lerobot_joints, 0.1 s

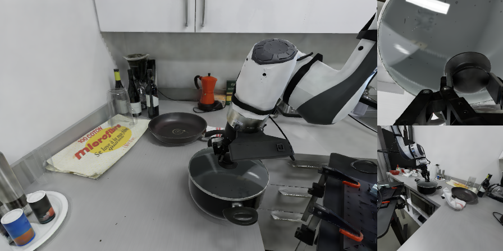R joints 42 11 -29 -149 -56 163 113, 451 92 154, 27 -26 -93, 71 71 1, 47. Camera 273 527 492, 54 -71 -45, -79 -61 1
{"j1.pos": 41.8, "j2.pos": 11.4, "j3.pos": -28.6, "j4.pos": -148.6, "j5.pos": -55.7, "j6.pos": 163.3, "j7.pos": 113.1, "grip.pos": 53}

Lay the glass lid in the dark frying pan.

{"j1.pos": 41.7, "j2.pos": 6.8, "j3.pos": -28.0, "j4.pos": -149.8, "j5.pos": -53.2, "j6.pos": 159.6, "j7.pos": 109.2, "grip.pos": 7}
